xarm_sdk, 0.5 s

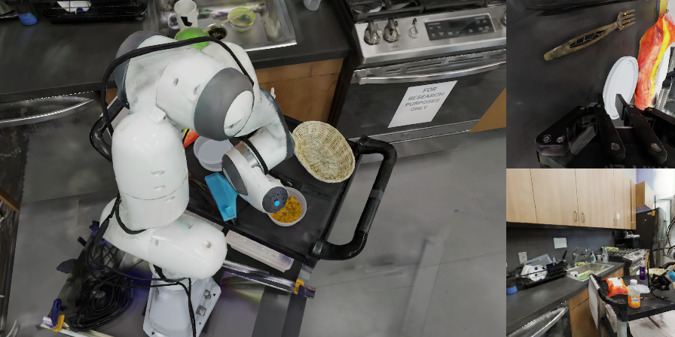R 358 -7 24, 53 53 -66, 45 47 75, 25. Camera -230 -234 1078, 49 12 -86, 24 -97 0
arm.set_servo_cartesian([358.4, -6.8, 24.0, 131.0, 0.6, 135.6])
arm.set_gripper_position(237)

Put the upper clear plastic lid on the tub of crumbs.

arm.set_servo_cartesian([359.8, -6.0, 22.0, 131.5, 0.3, 135.3])
arm.set_gripper_position(240)
